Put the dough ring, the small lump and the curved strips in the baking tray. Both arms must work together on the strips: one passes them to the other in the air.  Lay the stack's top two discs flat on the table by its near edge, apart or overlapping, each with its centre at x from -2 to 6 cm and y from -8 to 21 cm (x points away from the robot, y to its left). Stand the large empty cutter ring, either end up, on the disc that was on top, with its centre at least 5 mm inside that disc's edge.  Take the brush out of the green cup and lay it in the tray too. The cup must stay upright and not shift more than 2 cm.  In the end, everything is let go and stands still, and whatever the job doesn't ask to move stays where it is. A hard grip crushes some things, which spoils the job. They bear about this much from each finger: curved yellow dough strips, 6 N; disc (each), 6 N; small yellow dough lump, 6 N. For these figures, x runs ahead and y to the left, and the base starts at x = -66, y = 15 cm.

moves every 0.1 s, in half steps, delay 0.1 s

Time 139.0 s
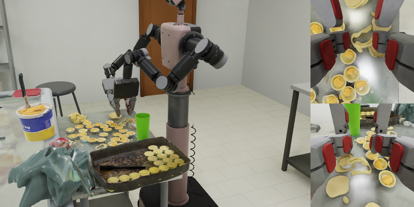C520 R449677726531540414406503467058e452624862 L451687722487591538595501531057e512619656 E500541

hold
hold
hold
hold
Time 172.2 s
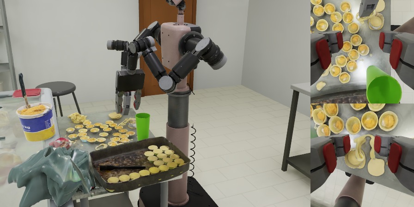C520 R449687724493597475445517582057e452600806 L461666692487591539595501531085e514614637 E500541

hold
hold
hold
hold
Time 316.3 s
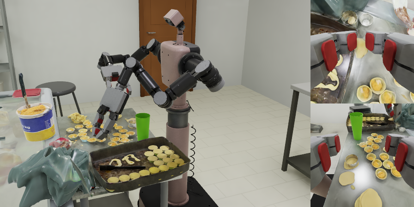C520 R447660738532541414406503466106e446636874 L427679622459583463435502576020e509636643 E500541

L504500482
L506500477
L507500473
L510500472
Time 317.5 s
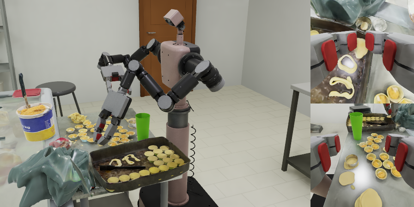C520 R447660739532541414406503466106e446636874 L431680608459584464436502577020e513638634 E500541

L507500473500502500500
L508500471
L507500481
L504500482
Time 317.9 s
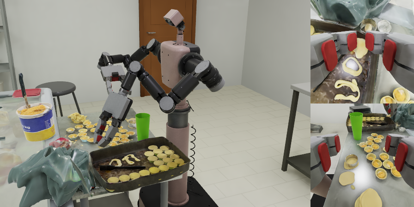C520 R447660739532541414406503466106e446636874 L433680602458583464437502578020e515638631 E500541

L506500477
L508500471
L508500471
L506500483
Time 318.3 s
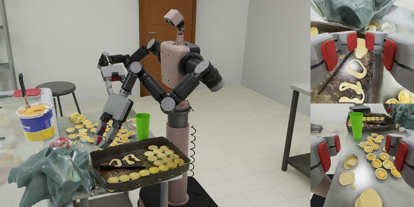C520 R447660739532541414406503466106e446636874 L434680598458583464437502578020e517639628 E500541

L506500483500502500500
L506500477
L508500471
L508500471
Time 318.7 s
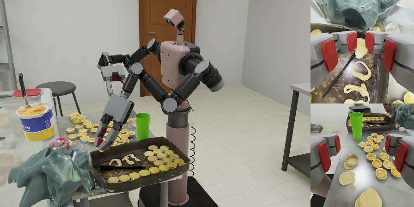C520 R446660739532541414406503466106e446636874 L435680594458584465438502579020e519639626 E500541

L506500483
L506500483
L507500475
L508500471
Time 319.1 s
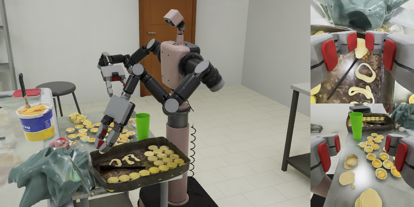C520 R446660739532541414406503466106e446636874 L436680589458583465438502579020e520638623 E500541

L508500471501502498500
L504500482
L504504482
L505512480
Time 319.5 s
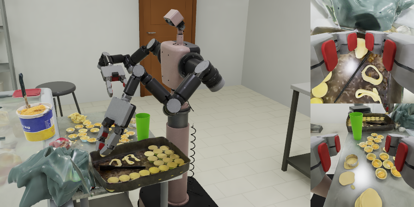C520 R446660739532541414406503466106e446636874 L438680584458584465439502579020e522638620 E500541

L508516477
L508516477
L505520485
L503526492
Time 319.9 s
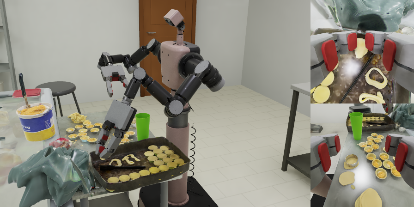C520 R446660739532541414406503466106e446636874 L438683580458584465439502579020e525639619 E500541

L503530497
L503530497
L501518496
L501518498
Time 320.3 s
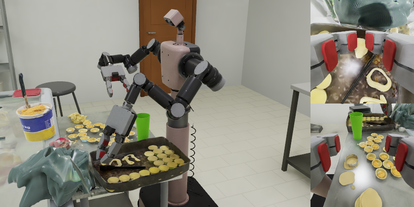C520 R446660739532541414406503466106e446636874 L439690580458584466439502579020e527643619 E500541

L500524500
L502530501
L500528500
L500518500
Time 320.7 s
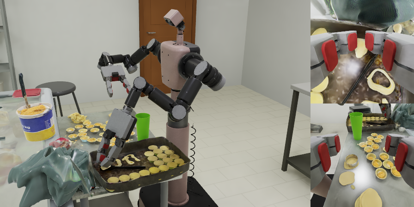C520 R446660739532541414406503466106e446636874 L439694580458584466440502580020e529646619 E500541

L502518501
L502524501
L500530500
L500526500
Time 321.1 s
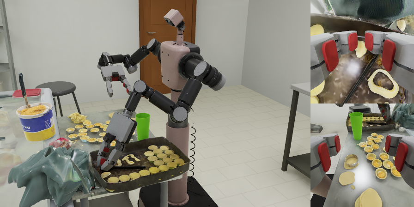C520 R446660739532541414406503466106e446636874 L439699580458584466440502580020e530648620 E500541

L503524499
L501526498
L500516500500500500510
L502504501500500500510
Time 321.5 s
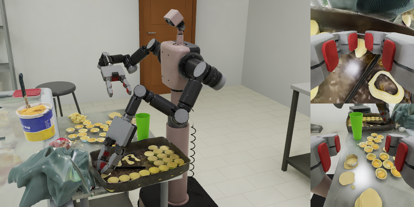C520 R446660739532541414406503466106e446636874 L439704580458584466440502580024e532651620 E500541

L502500501500500500511
L500500500500500500513
L500482500
L500464500
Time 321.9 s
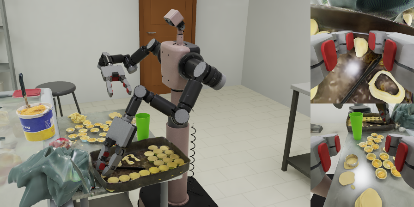C520 R446660739532541414406503466106e446636874 L439704580458584466440502580039e532650620 E500541

L498432499
L498408499499500502506
L496398499
L496398499
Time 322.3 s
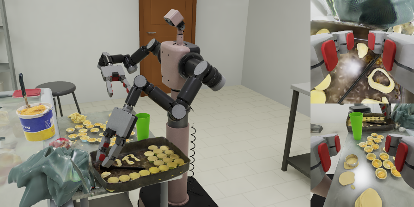C520 R446660739532541414406503466106e446636874 L439689579458584466439502579034e527643619 E500541

L496420499500500500508
L496442501
L498472499
L498492499
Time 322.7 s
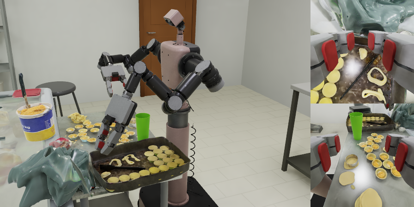C520 R446660739532541414406503466106e446636874 L439674578458584465439502579038e523633617 E500541

hold
hold
hold
hold
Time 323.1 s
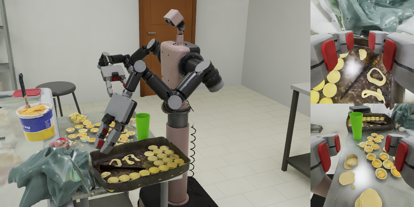C520 R446660739532541414406503466106e446636874 L439673578458584465439502579035e522632617 E500541

L500500500500500500507
hold
hold
L500500500500500500506
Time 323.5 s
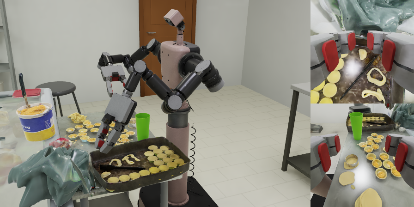C520 R446660739532541414406503466106e446636874 L439673578458584465439502579036e522632617 E500541

hold
hold
hold
hold
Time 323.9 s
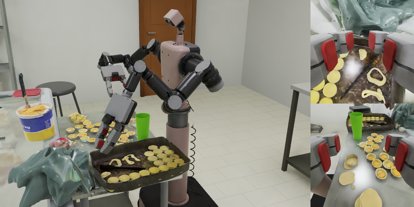C520 R446660739532541414406503466106e446636874 L439674578458584465439502579035e522632617 E500541

hold
hold
hold
L500500500500500500508
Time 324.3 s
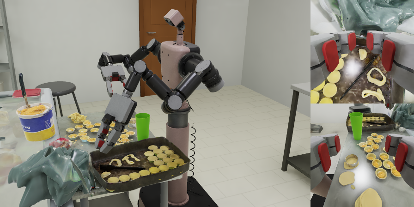C520 R446660739532541414406503466106e446636874 L439674578458584465439502579035e522632617 E500541

hold
hold
L500498500500500500505
hold
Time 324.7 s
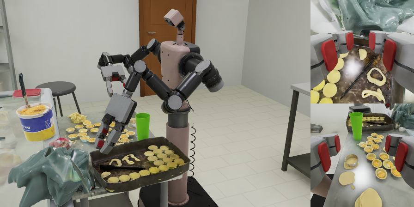C520 R446660739532541414406503466106e446636874 L439674578458584465439502579035e522632617 E500541

hold
hold
hold
L500500500500500500508
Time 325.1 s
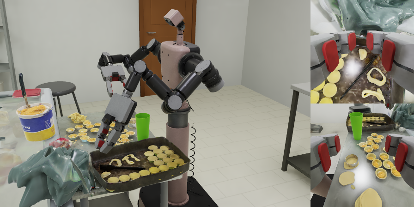C520 R446660739532541414406503466106e446636874 L439674578458584465439502579034e522632617 E500541

hold
hold
hold
hold
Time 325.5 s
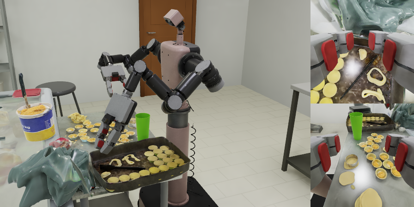C520 R446660739532541414406503466106e446636874 L439674578458584465439502579035e522632617 E500541

hold
hold
hold
L500500500500500500507
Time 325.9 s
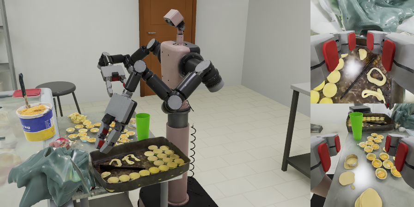C520 R446660739532541414406503466106e446636874 L439674578458584465439502579035e522632617 E500541

hold
hold
L500500500500500500507
hold
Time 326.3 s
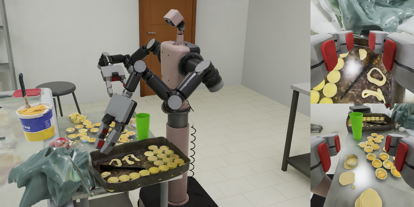C520 R446660739532541414406503466106e446636874 L439674578458584465439502579037e522632617 E500541

hold
L500500500500500500505
hold
hold
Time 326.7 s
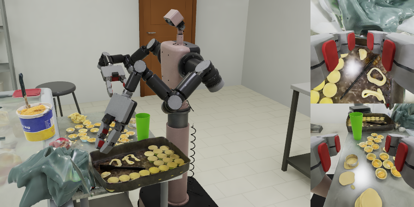C520 R446660739532541414406503466106e446636874 L439674578458584465439502579035e522632617 E500541

hold
hold
L499500502500500500507
hold
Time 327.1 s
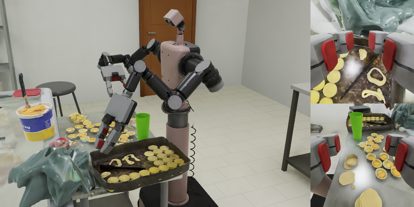C520 R446660739532541414406503466106e446636874 L439674578458584465439502579038e522632617 E500541

hold
L500500500500500500506
hold
hold
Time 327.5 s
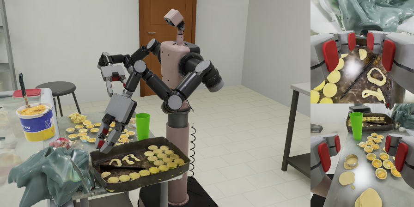C520 R446660739532541414406503466106e446636874 L439674578458584465439502579035e522632617 E500541

hold
hold
L500500500500500500507
hold
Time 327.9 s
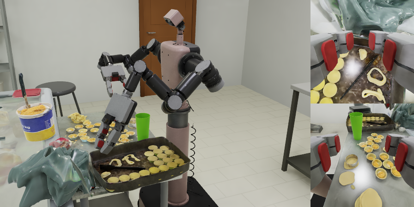C520 R446660739532541414406503466106e446636874 L439674578458584465439502579037e522632617 E500541

hold
L500500500500500500505
hold
hold
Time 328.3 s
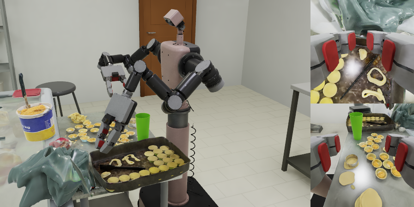C520 R446660739532541414406503466106e446636874 L439674578458584465439502579035e522632617 E500541

hold
hold
L500498500500500500508
hold
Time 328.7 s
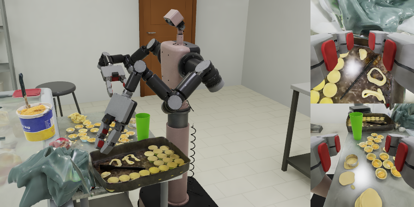C520 R446660739532541414406503466106e446636874 L439674578458584465439502579036e522632617 E500541

hold
hold
hold
L500500500500500500506
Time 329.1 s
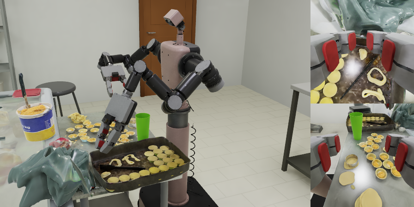C520 R446660739532541414406503466106e446636874 L439674578458584465439502579035e522632617 E500541

hold
hold
L500500500500500500506
hold
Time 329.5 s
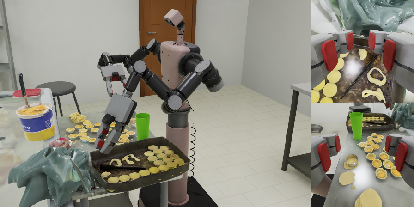C520 R446660739532541414406503466106e446636874 L439674578458584465439502579035e522632617 E500541

L500500500500500500506
hold
hold
L500500500500500500507
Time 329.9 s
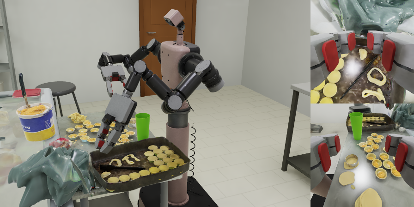C520 R446660739532541414406503466106e446636874 L439674578458584465439502579035e522632617 E500541

hold
hold
hold
hold
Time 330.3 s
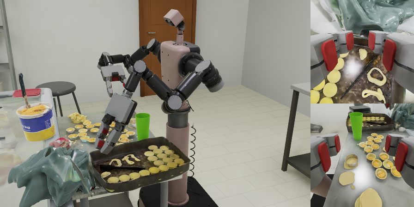C520 R446660739532541414406503466106e446636874 L439674578458584465439502579034e522632617 E500541

L500500500500500500507
hold
hold
L500498500500500500508
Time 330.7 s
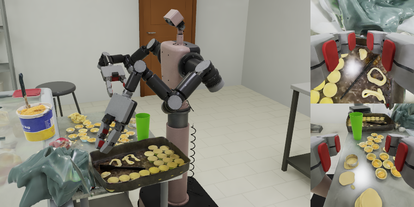C520 R446660739532541414406503466106e446636874 L439674578458584465439502579035e522632617 E500541

hold
hold
hold
hold
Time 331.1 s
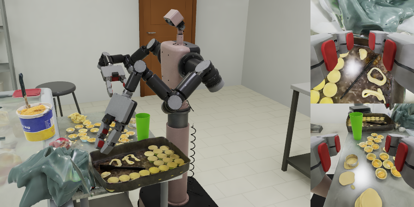C520 R446660739532541414406503466106e446636874 L439674578458584465439502579035e522632617 E500541

L500500500500500500506
hold
hold
L498500499500500500508
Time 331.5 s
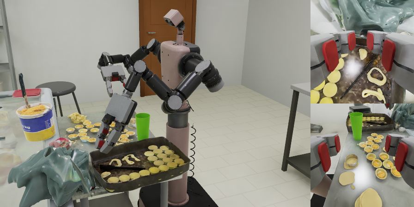C520 R446660739532541414406503466106e446636874 L439674578458584465439502579035e522632617 E500541

hold
hold
hold
hold
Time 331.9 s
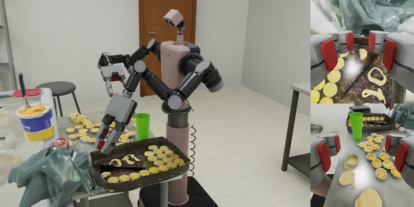C520 R446660739532541414406503466106e446636874 L439674578458584465439502579035e522632617 E500541

hold
hold
hold
L500500500500500500508
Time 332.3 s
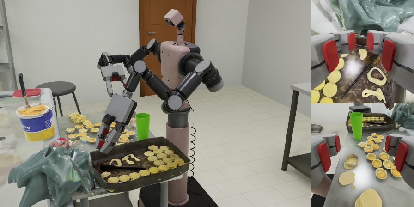C520 R446660739532541414406503466106e446636874 L439674578458584465439502579035e522632617 E500541

hold
hold
hold
hold
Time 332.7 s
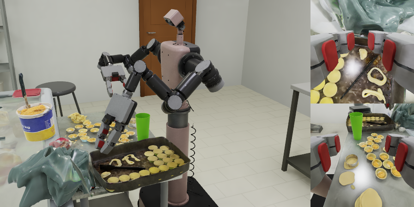C520 R446660739532541414406503466106e446636874 L439674578458584465439502579036e522632617 E500541

done
